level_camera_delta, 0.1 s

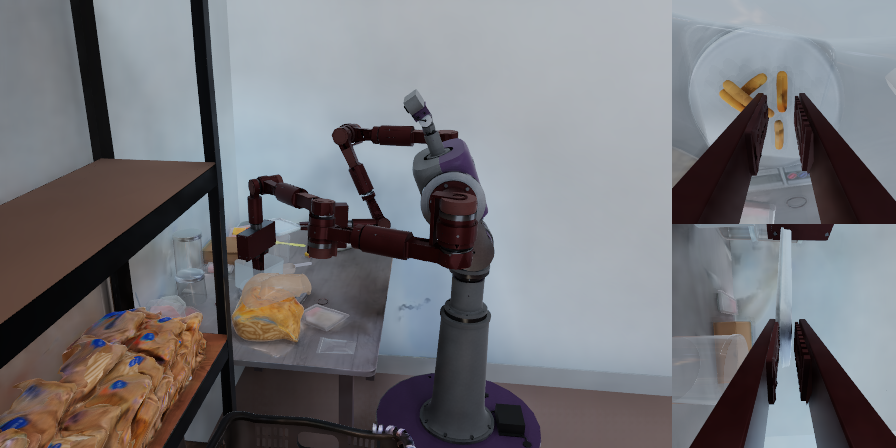R -118 733 1986, -99 -4 -16, 4 -100 1, 9. L -258 828 1797, 1 100 0, 44 0 90, 17. Base. Camera 900, 0 34 94, 100 0 0

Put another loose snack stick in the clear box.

R500500500500500500491 L502494498499500500499 B500500500
